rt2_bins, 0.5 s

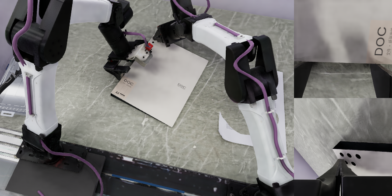R 510 96 33, 49 43 -75, -59 -47 -66, 0. L 351 173 18, -14 -43 -89, -96 27 2, 90. Camera -111 -5 712, 46 10 -88, 22 -97 0

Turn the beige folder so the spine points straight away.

0 123 119 153 125 130 137 217 127 126 128 130 129 131 2
